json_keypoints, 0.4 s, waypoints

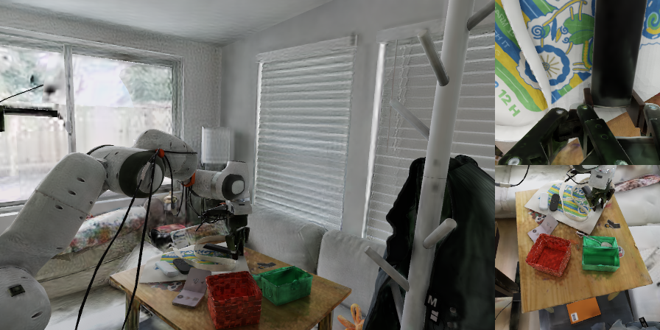R 695 175 22, 0 -5 -100, 93 36 -2, 38. Camera -9 -703 519, 63 76 -14, 77 -63 4
{"arm": {"points": [695.0, 181.4, 142.1, 668.3, 164.4, 22.7, 722.3, 185.5, 21.8]}}

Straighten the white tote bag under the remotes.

{"arm": {"points": [700.8, 185.3, 138.7, 666.2, 164.6, 19.2, 739.4, 190.2, 18.7]}}
